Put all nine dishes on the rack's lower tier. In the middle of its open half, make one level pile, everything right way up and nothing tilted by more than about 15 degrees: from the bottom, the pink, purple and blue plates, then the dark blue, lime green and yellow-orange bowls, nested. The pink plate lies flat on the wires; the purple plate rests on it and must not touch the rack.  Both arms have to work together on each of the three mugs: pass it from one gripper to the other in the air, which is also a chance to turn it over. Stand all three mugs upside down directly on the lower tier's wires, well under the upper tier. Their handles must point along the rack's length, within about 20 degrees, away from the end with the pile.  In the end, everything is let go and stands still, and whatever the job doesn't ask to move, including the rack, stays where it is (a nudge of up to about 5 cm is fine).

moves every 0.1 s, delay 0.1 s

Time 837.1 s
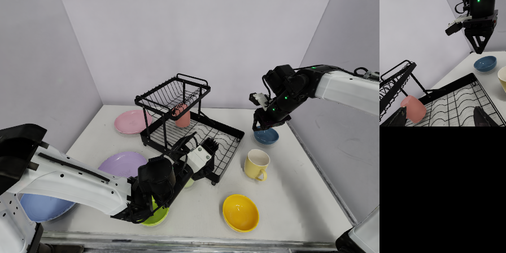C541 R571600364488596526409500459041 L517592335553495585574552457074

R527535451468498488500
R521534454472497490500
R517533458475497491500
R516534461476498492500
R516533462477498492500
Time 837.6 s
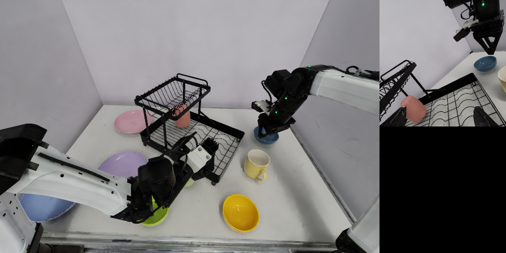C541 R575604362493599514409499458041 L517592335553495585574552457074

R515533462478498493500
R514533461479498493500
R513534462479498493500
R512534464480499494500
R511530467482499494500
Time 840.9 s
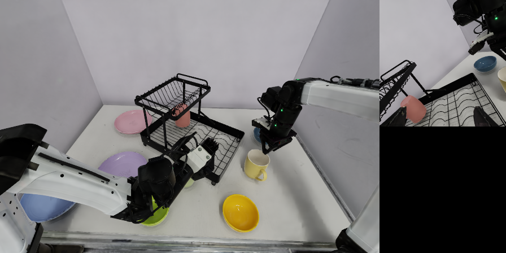C541 R578616352499600495410497457041 L517592335553495585574552457074

R499528501
R499528502
R498526505
R498521507
R498519506
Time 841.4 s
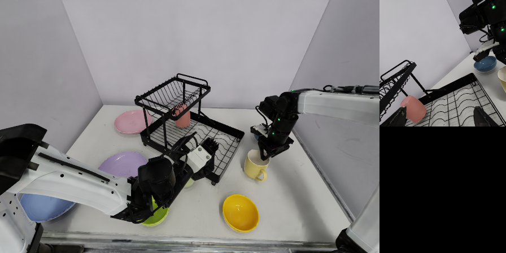C541 R579624352499600495410497457041 L517592335553495585574552457074

R498515504
R499512503
R499510502
R499509500
R500510500497500499500
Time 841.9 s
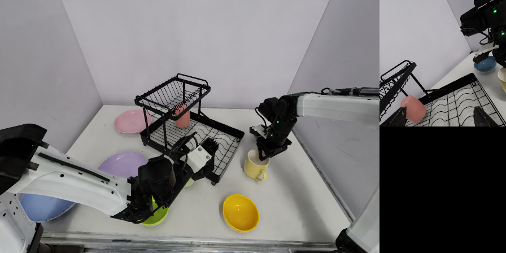C541 R578625353499600497410498457041 L517592335553495585574552457074

R500510499497500499500
R500509499497500499482
R500506499498500499482
R500502500499500500466
R500500500500500500477
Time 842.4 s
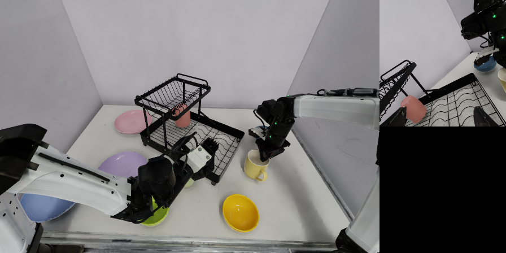C541 R578627353499600495410497457012 L517592335553495585574552457074

R499499500500500500488
R498498500
R499493500
R499488500
R499473500
R499458499
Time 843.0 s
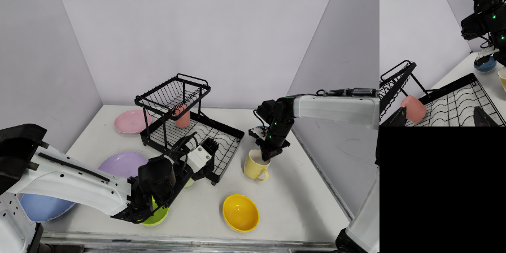C541 R579627353500600495410498457005 L517592335553495585574552457074

R494444499500506506496
R490437496500511512496
R483436492498516518496
R478435488497519522496
R469437490497521524496
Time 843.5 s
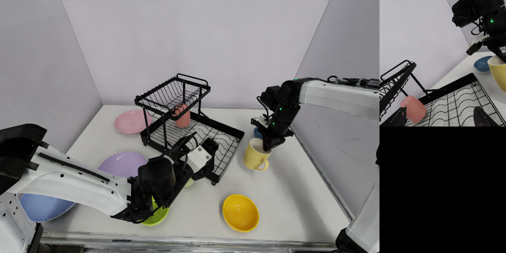C541 R576613354491599493406489467005 L517592335553495585574552457074

R460440491497521525496
R452450496497521525496
R447458500497521525496
R451467500497517521496
R448472503497515521496
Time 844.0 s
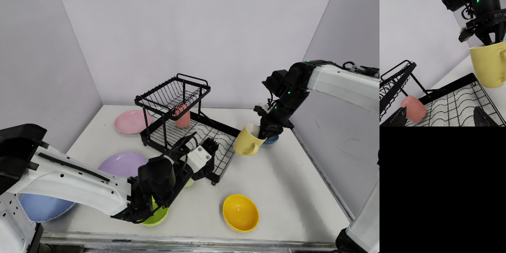C541 R565602353469595494405469490005 L517592335553495585574552457074

R446475510498515522496
R445478514499515521496
R446479515500513521496
R450478513501511519496
R455475512502509519496
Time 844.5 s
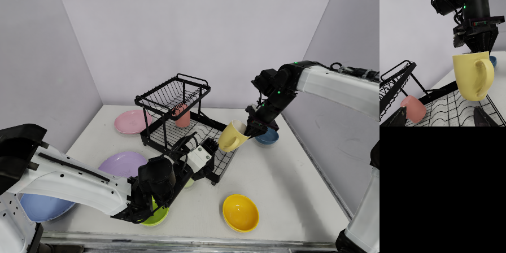C541 R552602354457590494410458508005 L517592335553495585574552457074

R460474511503507517496
R464475511503506516496
R468476510504504515496
R470476509504503514496
R471476508504502514496
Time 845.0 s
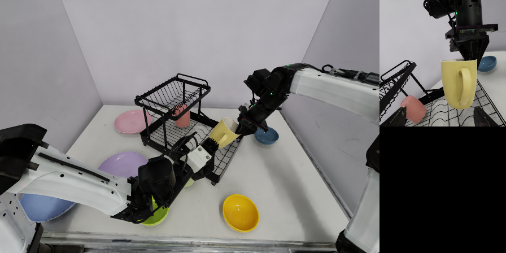C541 R545602355451587497414452517005 L517592335553495585574552457074

R471476507504501514496
R471477506504501514496
R473477506504500513496
R476477505505499512496
R479478505505499511496
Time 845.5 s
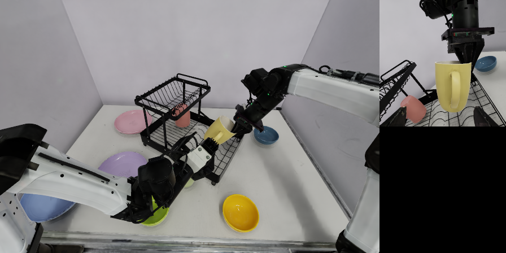C541 R542601355448586498416450520005 L517592335553495585574552457074

R481478505505498511496
R482478505505498511496
R482478505505498511496
R483479504505498510496
R487481503505498508496
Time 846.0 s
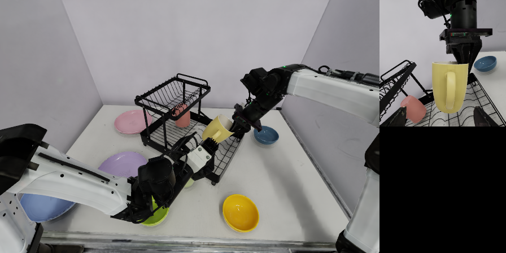C541 R539600356444583499418446520005 L517592335553495585574552457074

R491484502504499505496
R496488502503499503496
R500492501
R502495500
R503498499
